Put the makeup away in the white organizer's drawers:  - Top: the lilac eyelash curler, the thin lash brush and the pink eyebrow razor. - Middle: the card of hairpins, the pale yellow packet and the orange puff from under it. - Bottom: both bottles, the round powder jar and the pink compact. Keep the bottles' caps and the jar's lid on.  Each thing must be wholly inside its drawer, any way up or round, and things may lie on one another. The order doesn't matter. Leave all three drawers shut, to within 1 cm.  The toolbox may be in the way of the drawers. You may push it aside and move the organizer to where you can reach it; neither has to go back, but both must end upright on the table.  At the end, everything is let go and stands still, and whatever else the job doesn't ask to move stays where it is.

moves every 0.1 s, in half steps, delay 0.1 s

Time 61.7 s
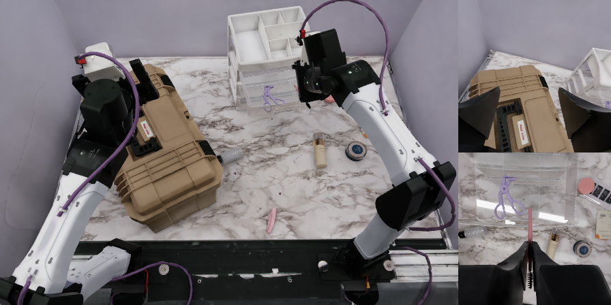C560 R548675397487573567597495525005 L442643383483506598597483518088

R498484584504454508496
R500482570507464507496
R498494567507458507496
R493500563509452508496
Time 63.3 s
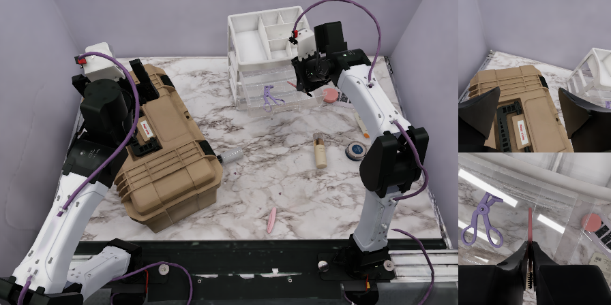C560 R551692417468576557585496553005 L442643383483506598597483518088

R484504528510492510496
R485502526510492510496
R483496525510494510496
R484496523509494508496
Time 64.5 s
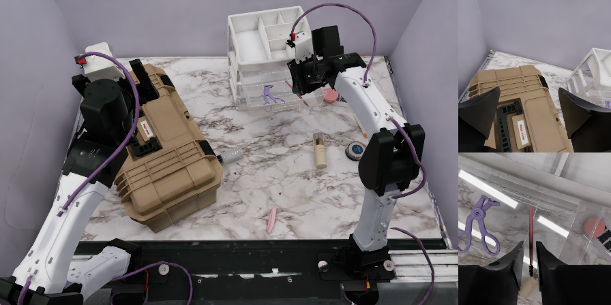C560 R550696419467575557584497554017 L442643383483506598597483518088

R493486514507496507500
R495490511505496503500
R497494508
R499496504
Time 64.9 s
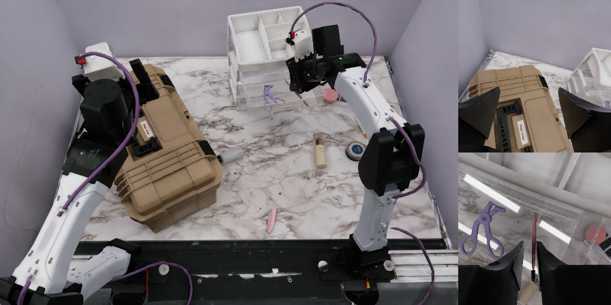C560 R548695420463573558583498556017 L442643383483506598597483518088

R501494503
R501490503
R501488503
R502490501
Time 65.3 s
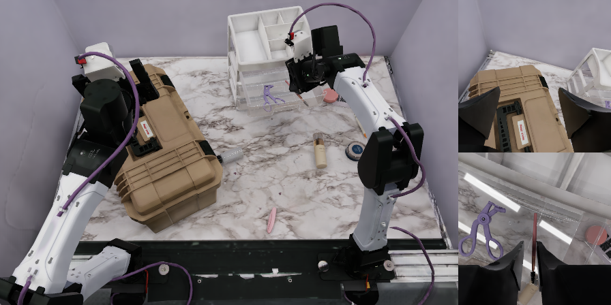C560 R547695420462573557582498557017 L442643383483506598597483518088

R502492501
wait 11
R503492495
R503484492
R503464485
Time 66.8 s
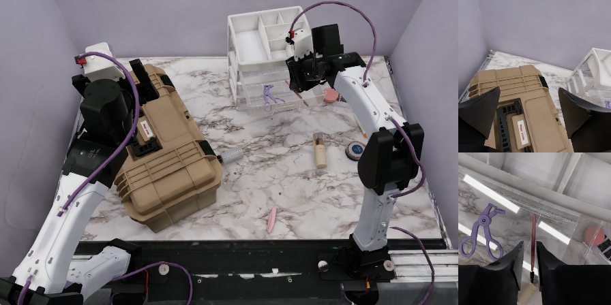C560 R547694421463572558583497556017 L442643383483506598597483518088

R506444477
R506430470
R508424464
R502428441499510502500
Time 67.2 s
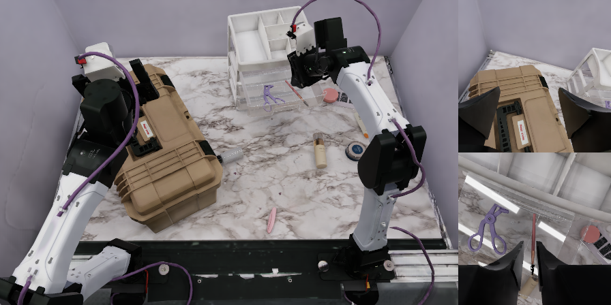C560 R548687420463572559583497556017 L442643383483506598597483518088

R496434422498520503500
R494444411495528504500
R480470399491530506500
R477502396488532504500
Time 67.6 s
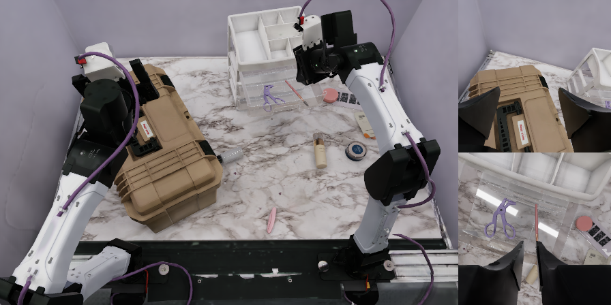C560 R549675412467569564587496550017 L442643383483506598597483518088

R479530393483534503500
R486530425486528503500
R489530432489528502504
R491532428492532502500
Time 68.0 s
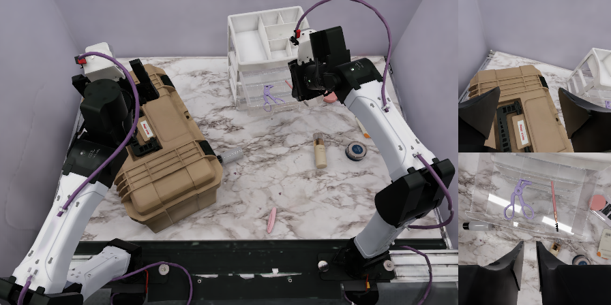C560 R545675397474572564592498539018 L442643383483506598597483518088

R486544410490534500500
R486530432494526501500
R490530440498528503505
R495542441496532502505
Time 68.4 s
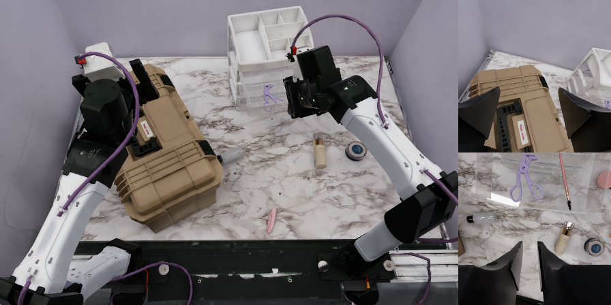C560 R542678387480574564595499531021 L442643383483506598597483518088

R490560423493534500500
R489544442496526499500
R493544447497528501500
R498550443497530501500
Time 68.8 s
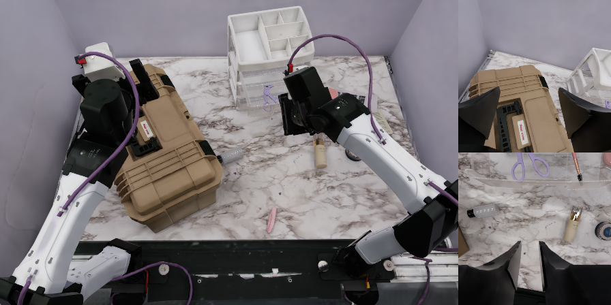C560 R540684377487576564598499522025 L442643383483506598597483518088

R495566426496532499500
R495550443497524501500
R499550446500526500509
R504554445498526499509
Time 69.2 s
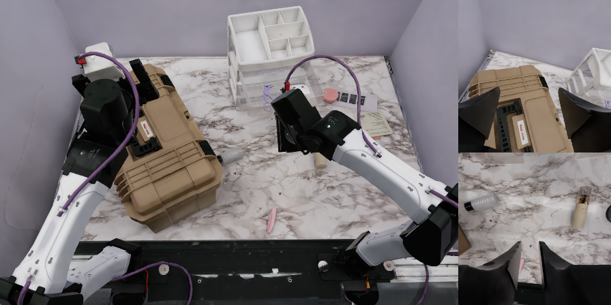C560 R538690368492577563599499513026 L442643383483506598597483518088

R498570428498526496506
R500554447499522497500
R505556447499524497500
R508558442499524497500
